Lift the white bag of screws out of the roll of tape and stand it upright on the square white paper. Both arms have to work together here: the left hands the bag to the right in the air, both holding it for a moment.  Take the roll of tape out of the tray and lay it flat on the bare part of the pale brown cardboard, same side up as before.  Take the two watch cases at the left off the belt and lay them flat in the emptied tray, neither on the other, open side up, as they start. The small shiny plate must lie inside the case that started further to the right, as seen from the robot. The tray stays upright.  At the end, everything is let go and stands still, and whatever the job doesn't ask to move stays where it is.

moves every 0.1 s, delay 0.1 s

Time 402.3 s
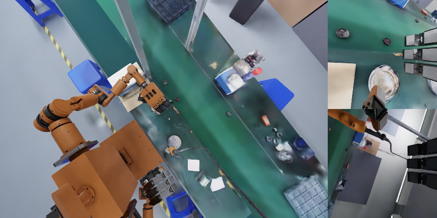C585 R495714174573536558442577526080e473742053 L477771289507597524600494495076e387742285

L493527500499495500500
L497518500500497501500
L499511499
L500507500
L500506500
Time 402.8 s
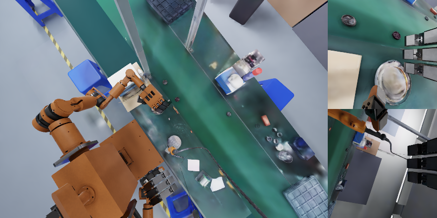C585 R495714174573536558442577526080e473742053 L475779289505597524600495500076e382745282

L500503500
hold
hold
hold
L501502498499500499491
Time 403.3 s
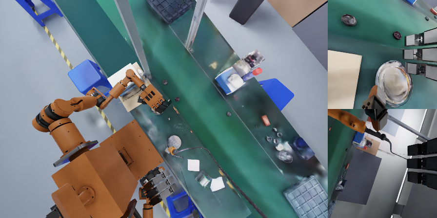C585 R495714174573536558442577526080e473742053 L476780289506597525600494500076e383745282

L502503496498500498491
L503503495499500499493
L503502495499500499489
L502501498499500499482
L500501499500500500477
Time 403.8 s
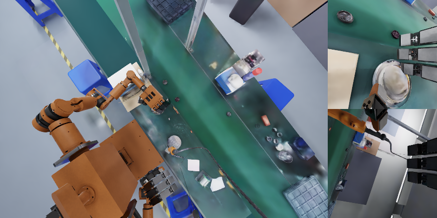C585 R495714174573536558442577526080e473742053 L477781287507597522600492500034e383745281

hold
hold
hold
hold
hold
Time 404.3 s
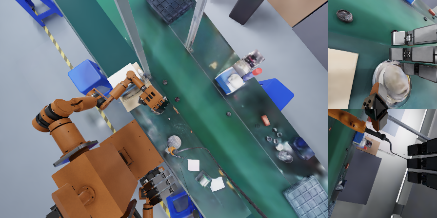C585 R495714174573536558442577526080e474742054 L477781287507597523600493500035e383745280

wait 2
R489510517492500496500 L500489500
R478521534485499493500 L500477500
R473526540482498491505e518505508 L509471490503496500500
R474527539481498491505e517505509 L517469481506493500500
R475530537481497491500 L526472468509491500500
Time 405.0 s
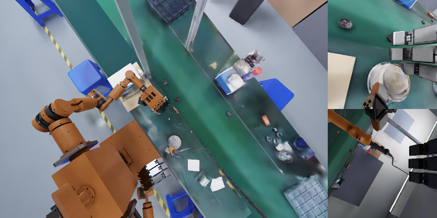C585 R485724188578540549452587505084e477743056 L480770284505596527600493505035e383746275

R476533535481498491500 L532475461510489500500
R478536532480499490500 L533481460512488499500
R478539530479498490500e509505512 L532487462513487500500
R481541528479498490506e509506513 L531493462512487501500
R482542526480499490506 L531494463512487500500
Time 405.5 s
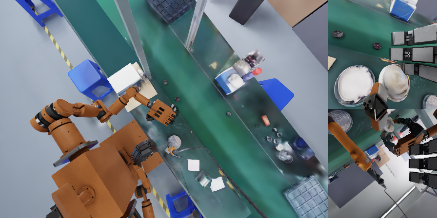C585 R474743205584540536469591471089e480746062 L497762264496588547597492524035e385747255

R488541523480501488505 L531496463512488500500
R492539521480501487500 L531496463511488500500e505492472
R504532520483503488507e499507519 L518497478506493500500e500498499
R514524521486504488507e500507521 L506498496503498499500
R524518523489504489507 L501500502
